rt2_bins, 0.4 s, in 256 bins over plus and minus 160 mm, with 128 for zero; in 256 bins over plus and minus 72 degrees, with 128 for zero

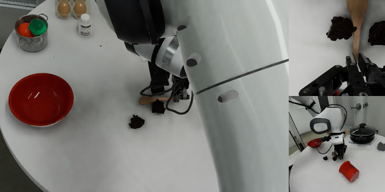R 567 -79 28, -2 -2 -100, 100 0 -2, 9. Camera 1 197 862, 55 -18 -81, -10 -98 15

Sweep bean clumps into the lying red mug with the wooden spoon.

0 132 128 130 128 128 155 255
